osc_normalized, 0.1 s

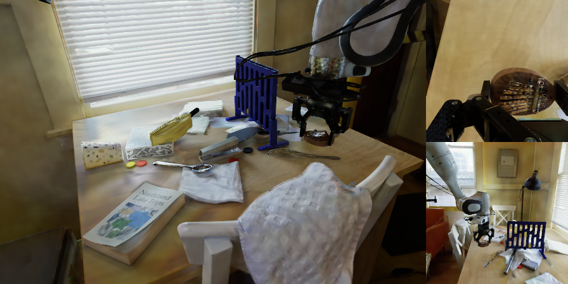R 445 102 96, 1 1 -100, 100 4 1, 71. Camera 168 737 445, 64 -60 -47, -70 -71 -5

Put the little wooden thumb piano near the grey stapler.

[0.060, 0.070, -0.007, -0.001, -0.003, -0.005, 0.29]
